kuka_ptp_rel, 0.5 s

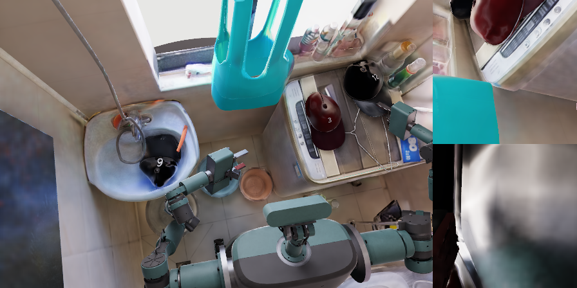R joints 140 -53 91 98 56 -63 -110, 494 -561 918, 78 31 -54, -48 -24 -84, 30. L joints -143 -102 138 -147 -24 104 55, 344 70 1091, 32 -85 -41, -56 18 -81, 54. Camera 158 193 2127, 24 -4 -97, -17 -99 0

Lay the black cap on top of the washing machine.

R: PTP_REL {A1 -4.02, A2 1.77, A3 3.04, A4 3.20, A5 1.19, A6 -1.17, A7 0.31}
R: GRIP(30.0)
L: GRIP(54.8)
